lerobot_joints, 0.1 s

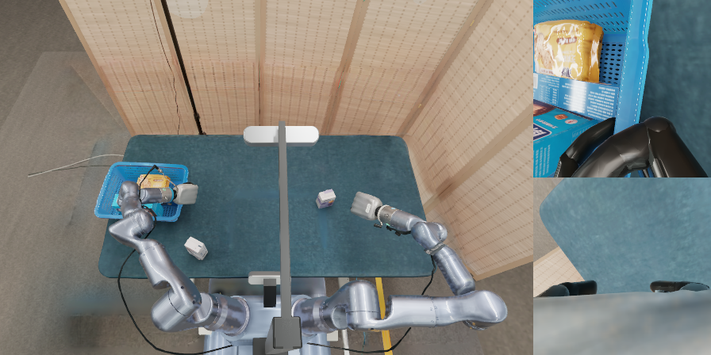R joints -1 -52 83 -104 -57 -39 -85, 367 -363 221, 2 -41 -91, 46 81 -36, 53, tips -21 90 122, -34 134 136, -34 78 85, -47 79 69, -62 78 62. L joints -56 -76 22 -30 132 65 -1, 492 384 84, 24 50 -83, 12 -86 -49, 3, tips 15 99 103, 38 110 128, 37 79 83, 48 81 66, 63 81 57. Camera -105 22 1256, 51 0 -86, 2 -100 2
{"right_j1.pos": -1.3, "right_j2.pos": -52.3, "right_j3.pos": 83.2, "right_j4.pos": -104.2, "right_j5.pos": -56.6, "right_j6.pos": -38.8, "right_j7.pos": -84.9, "right_grip.pos": 53, "right_thumb_x.pos": -21.1, "right_thumb_y.pos": 89.8, "right_thumb_z.pos": 122.3, "right_index_x.pos": -34.0, "right_index_y.pos": 133.7, "right_index_z.pos": 136.3, "right_middle_x.pos": -34.4, "right_middle_y.pos": 78.0, "right_middle_z.pos": 85.5, "right_ring_x.pos": -46.5, "right_ring_y.pos": 79.2, "right_ring_z.pos": 69.4, "right_little_x.pos": -62.0, "right_little_y.pos": 78.4, "right_little_z.pos": 62.0, "left_j1.pos": -56.2, "left_j2.pos": -76.1, "left_j3.pos": 21.5, "left_j4.pos": -29.6, "left_j5.pos": 132.1, "left_j6.pos": 64.7, "left_j7.pos": -1.3, "left_grip.pos": 3, "left_thumb_x.pos": 15.2, "left_thumb_y.pos": 98.7, "left_thumb_z.pos": 103.5, "left_index_x.pos": 37.6, "left_index_y.pos": 110.4, "left_index_z.pos": 127.8, "left_middle_x.pos": 37.4, "left_middle_y.pos": 79.0, "left_middle_z.pos": 83.2, "left_ring_x.pos": 47.7, "left_ring_y.pos": 81.1, "left_ring_z.pos": 65.6, "left_little_x.pos": 63.1, "left_little_y.pos": 81.5, "left_little_z.pos": 56.9}

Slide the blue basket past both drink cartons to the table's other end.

{"right_j1.pos": -1.3, "right_j2.pos": -52.3, "right_j3.pos": 83.2, "right_j4.pos": -104.2, "right_j5.pos": -56.6, "right_j6.pos": -38.8, "right_j7.pos": -84.9, "right_grip.pos": 58, "right_thumb_x.pos": -21.0, "right_thumb_y.pos": 90.0, "right_thumb_z.pos": 122.0, "right_index_x.pos": -34.0, "right_index_y.pos": 133.2, "right_index_z.pos": 136.2, "right_middle_x.pos": -34.4, "right_middle_y.pos": 78.0, "right_middle_z.pos": 85.5, "right_ring_x.pos": -46.5, "right_ring_y.pos": 79.2, "right_ring_z.pos": 69.4, "right_little_x.pos": -62.0, "right_little_y.pos": 78.4, "right_little_z.pos": 62.0, "left_j1.pos": -56.2, "left_j2.pos": -76.5, "left_j3.pos": 21.5, "left_j4.pos": -28.8, "left_j5.pos": 132.3, "left_j6.pos": 65.4, "left_j7.pos": -1.8, "left_grip.pos": 0, "left_thumb_x.pos": 15.5, "left_thumb_y.pos": 98.6, "left_thumb_z.pos": 104.2, "left_index_x.pos": 37.6, "left_index_y.pos": 110.3, "left_index_z.pos": 127.7, "left_middle_x.pos": 37.4, "left_middle_y.pos": 79.0, "left_middle_z.pos": 83.2, "left_ring_x.pos": 47.7, "left_ring_y.pos": 81.1, "left_ring_z.pos": 65.6, "left_little_x.pos": 63.1, "left_little_y.pos": 81.5, "left_little_z.pos": 56.9}
